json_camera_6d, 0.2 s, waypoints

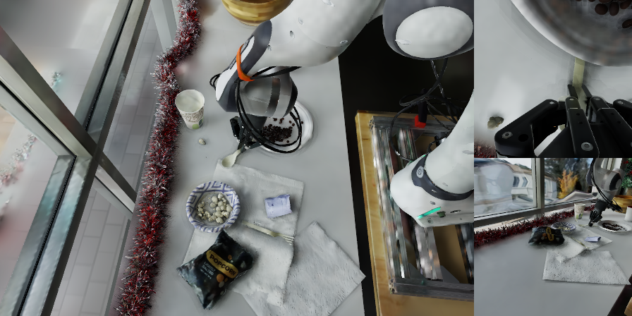R 16 -33 956, -23 65 72, 74 60 -31, 11. Camera 851, 0 -46 -89
{"arm": {"position": [0.016, -0.033, 0.956], "rotation": [0.634, -0.461, 0.621, 0.737, 0.603, -0.305], "gripper": 0.011}}

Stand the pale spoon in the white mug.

{"arm": {"position": [0.015, -0.033, 0.951], "rotation": [0.631, -0.461, 0.624, 0.742, 0.595, -0.310], "gripper": 0.000}}
